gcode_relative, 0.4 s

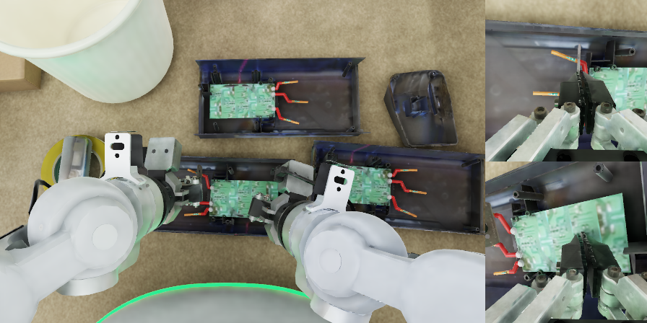R 364 4 29, 28 32 -90, -23 -89 -39, 0. L 392 103 47, 27 -21 -94, -4 -98 21, 0. Camera 301 1 713, 18 4 -98, 0 -100 -4

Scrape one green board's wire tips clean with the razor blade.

T1 G91 G1 X-0.3 Y-0.8 Z-0.1
T2 G91 G1 X1.1 Y2.2 Z0.1 A0.0 B0.0 C0.0 S0.0
